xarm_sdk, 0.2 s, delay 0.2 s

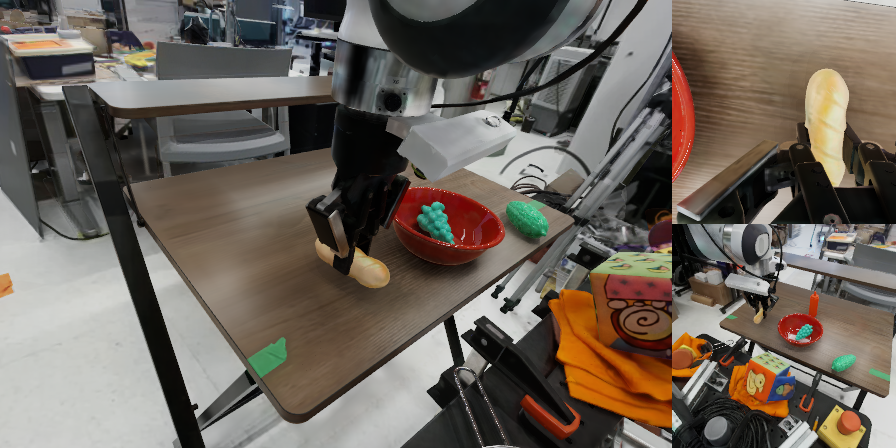R 497 183 42, -1 0 -100, -19 98 0, 27. Camera 260 426 291, 63 -57 -53, -60 -79 13
arm.set_servo_cartesian([496.6, 182.7, 41.5, 179.9, -0.6, -168.9])
arm.set_gripper_position(261)

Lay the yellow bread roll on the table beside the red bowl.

arm.set_servo_cartesian([502.1, 187.0, 18.7, 180.1, -0.3, -170.2])
arm.set_gripper_position(0)
